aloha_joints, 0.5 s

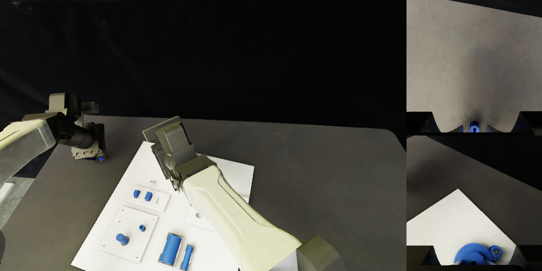R joints 36 138 110 -12 -2 -1, 500 113 38, 60 48 -64, 62 -79 -1, 30. L joints 12 135 111 -38 -1 -1, 519 360 18, 46 11 -88, 23 -97 0, 33. Camera 198 -25 569, 62 9 -78, 10 -99 -3
[0.208, 2.359, 1.944, -0.668, -0.013, -0.026, 0.45, 0.620, 2.406, 1.916, -0.211, -0.039, -0.023, 0.41]

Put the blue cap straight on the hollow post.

[0.208, 2.359, 1.943, -0.668, -0.013, -0.026, 0.44, 0.608, 2.422, 1.923, -0.213, -0.102, -0.076, 0.00]
